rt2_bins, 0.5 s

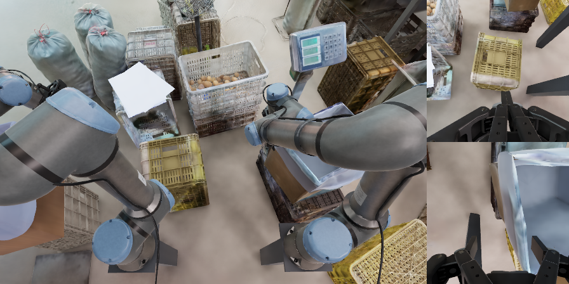R 412 -284 764, -21 -24 -95, 30 -94 18, 79. L 427 505 948, 2 -48 -88, -95 -29 13, 1. Camera -81 3 1733, 47 1 -88, -1 -100 -2

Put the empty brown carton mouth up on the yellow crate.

0 126 114 130 135 134 138 26 128 129 151 130 129 130 251
